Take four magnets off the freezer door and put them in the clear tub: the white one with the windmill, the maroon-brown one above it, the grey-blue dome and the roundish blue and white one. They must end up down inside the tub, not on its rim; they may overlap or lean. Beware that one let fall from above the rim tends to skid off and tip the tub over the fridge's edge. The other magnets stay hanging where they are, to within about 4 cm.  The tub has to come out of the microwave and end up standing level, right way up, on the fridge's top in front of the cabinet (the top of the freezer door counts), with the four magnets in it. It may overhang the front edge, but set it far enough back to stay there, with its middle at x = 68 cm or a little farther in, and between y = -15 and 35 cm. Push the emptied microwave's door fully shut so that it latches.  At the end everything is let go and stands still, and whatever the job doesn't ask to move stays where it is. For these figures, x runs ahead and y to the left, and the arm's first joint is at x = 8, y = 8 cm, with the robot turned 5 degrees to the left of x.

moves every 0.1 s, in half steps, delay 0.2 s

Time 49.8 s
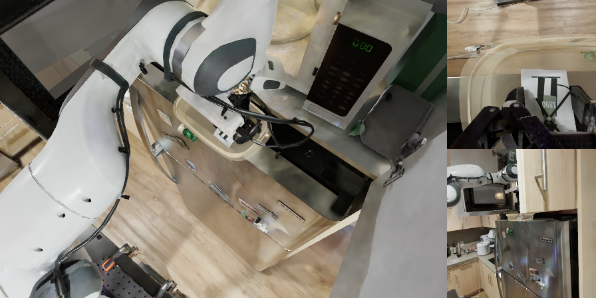C563 R502648337492599493426499568054e430616261

hold
hold
hold
hold
hold
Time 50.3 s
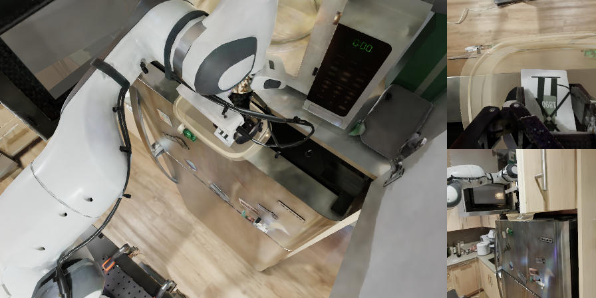C563 R502648337492599493427499569054e430617261

hold
hold
hold
hold
hold
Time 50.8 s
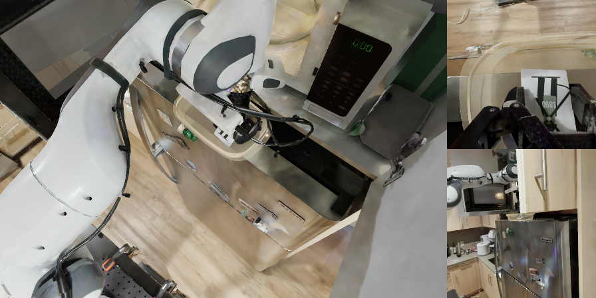C563 R502648337493599493427500569054e430617261

R498502498500500500529
R498502498500500500529
R498502498500500502529
R498502498500500502519
R495472495507500493511
R493442493515500485500
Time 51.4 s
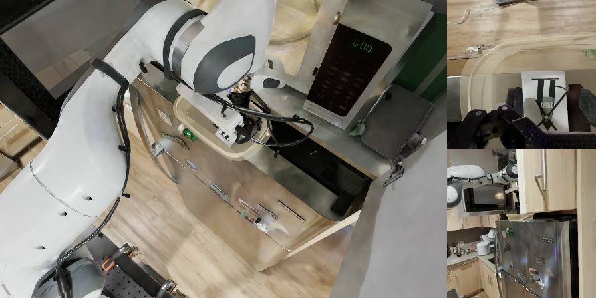C563 R502648337493599492427500569077e430616261

R481418482525500477500
R464406468530500471500
R439426447530500473500
R422454431527498475500
R408492420525498478500
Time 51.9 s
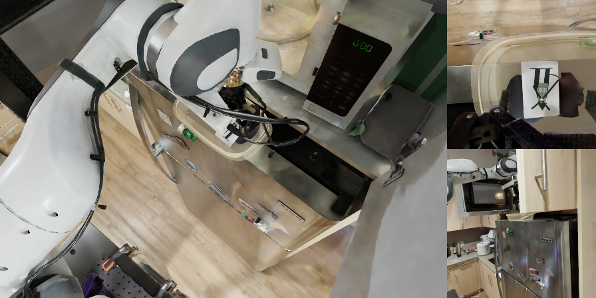C563 R501636336503600503427500569083e423611253

R401518415523498478500
R400556421520496480500
R400584429520494480500
R413630456517494485500
R429664478515492489500
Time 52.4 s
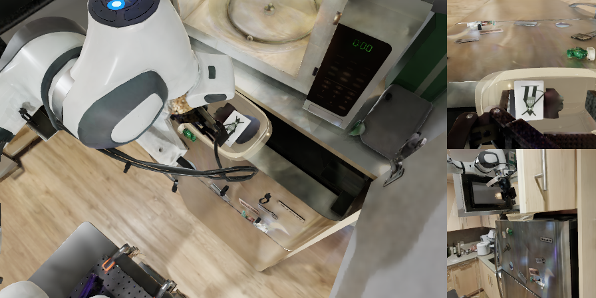C563 R487631325516597518426500567083e401603229

R443684499512492492500
R455690511509490494500
R459686520509490494500
R460678525509490496500
R462672529509490496500
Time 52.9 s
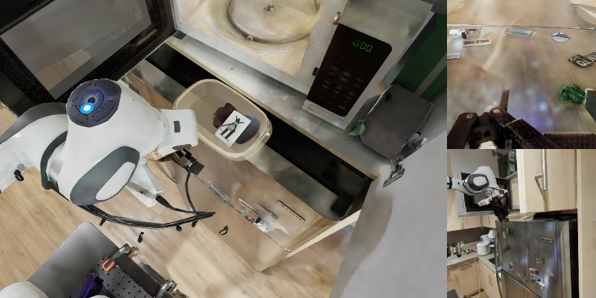C563 R475660324520595523422501563083e388605214

R463666533509490498500
R469664543511490498500
R477666554510492500500
R485666564510496502500
R491666574507498504500
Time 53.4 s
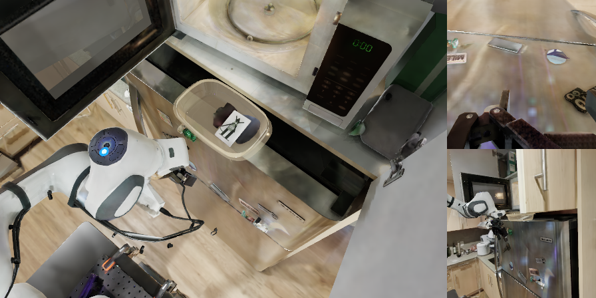C563 R468693329521594527418502557083e389604217

R498666583507502506500
R502666590507502507500
R506658591515508505500
R510650592524512501500
R512620582533518498500
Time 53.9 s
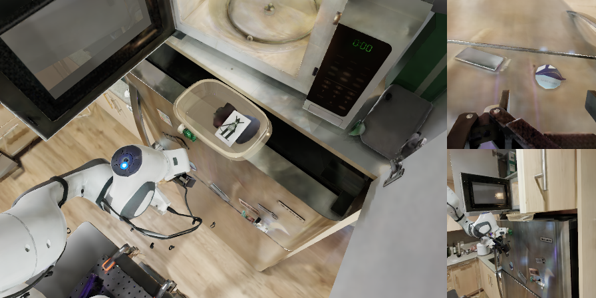C563 R464724340519594530416499554083e402604235

R513596568538522495500
R515564548534520495500
R516542532527516495500
R517520518517512495500
R519504508511508496500
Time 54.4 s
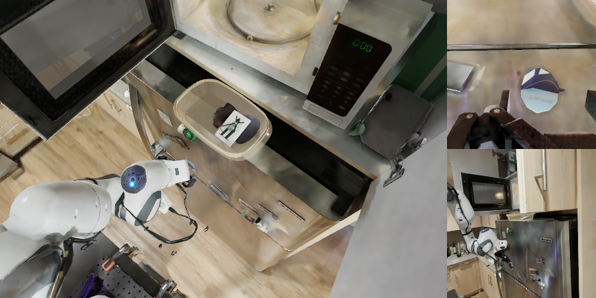C563 R463744352523586545421489560083e415610257

R520494502507508497500
R520492502504506499500
R520492500504506499500
R518492500504506499500
R516494501502504498500
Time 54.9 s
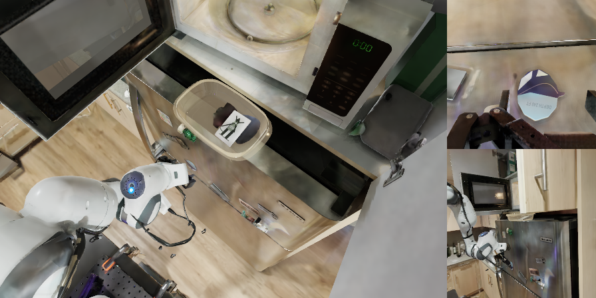C563 R463746353524584548422487562083e417612262

R512496500
R506498501
R504498503
hold
hold
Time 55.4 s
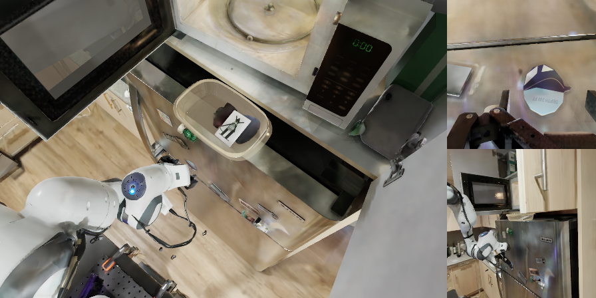C563 R465745353526583549424487563083e417612262

hold
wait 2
R499520514500500498500
R501538527
R503554537501500496500
R510564543
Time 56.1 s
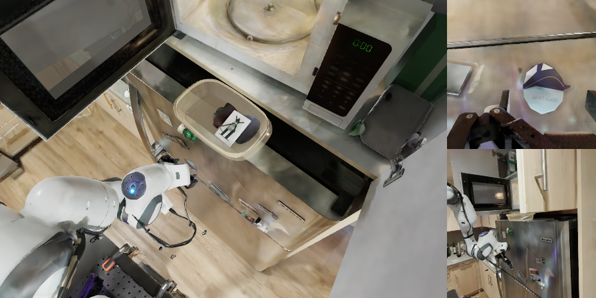C563 R465745353526583549424487563083e417612262

R515560538
R518552532
R518534522
R514518513
R509508508
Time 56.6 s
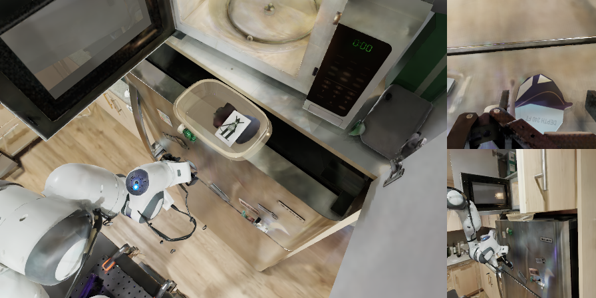C563 R465754359527583549424487564083e419619272

R505502503
R504502503
R504502501
R504504501
R502504500
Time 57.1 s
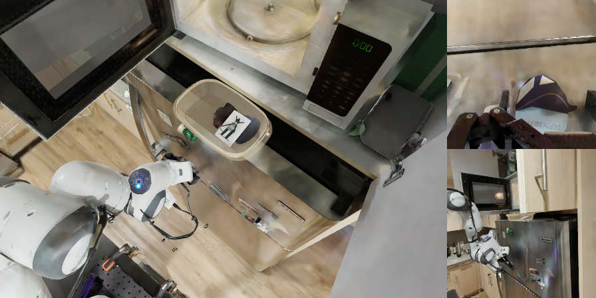C563 R466755361527583549424487564083e420620274

hold
hold
hold
hold
hold
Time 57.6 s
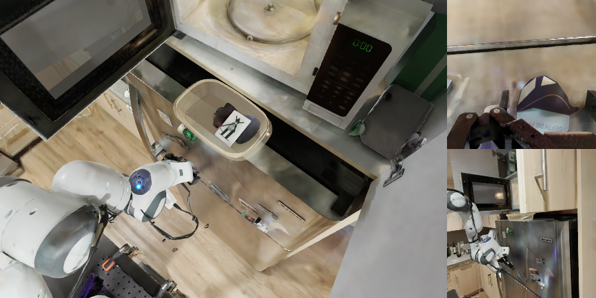C563 R467756361527583549424488563083e420621274

hold
R500498500500500498469
R500500500500500498469
R498500500500500500471
R498502500500500500481
R500500498500500500486
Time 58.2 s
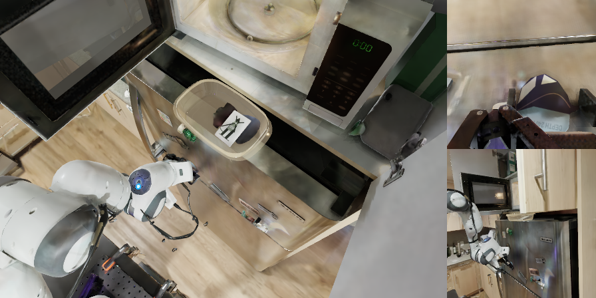C563 R467756361528582549424488563068e420621274

R500500498500500500486
R500500498500500500486
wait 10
R491472484
R484444470
R477410451491494504490
R470384435480488506490
R470376425465482511490
R477374422457476512490
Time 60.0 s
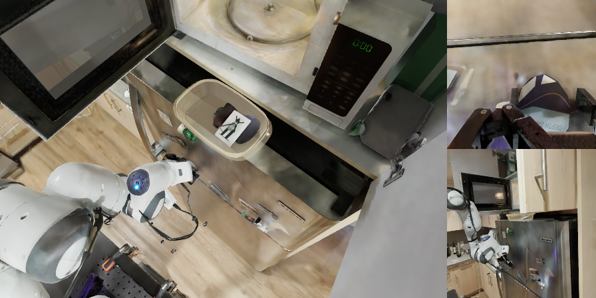C563 R467751359528583549423489563066e418618270

R485354411464484509490
R495338403473490505490
R502324398484500501490
R501318392488506500490
R497314395492508498490
